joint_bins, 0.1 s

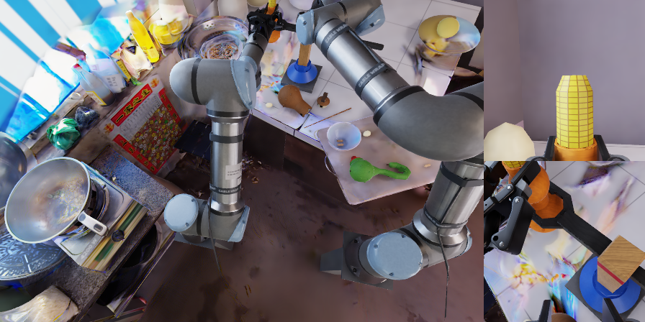R joints -59 -115 -72 -55 99 3, 720 16 335, 32 38 -87, 52 -84 -17, 46. L joints -88 -134 -92 52 79 0, 829 158 334, 98 -15 10, -15 -99 -3, 34. Camera -108 3 973, 38 19 -91, 21 -97 -11

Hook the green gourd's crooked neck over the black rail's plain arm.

128 128 128 128 128 128 135 127 128 128 128 129 128 1
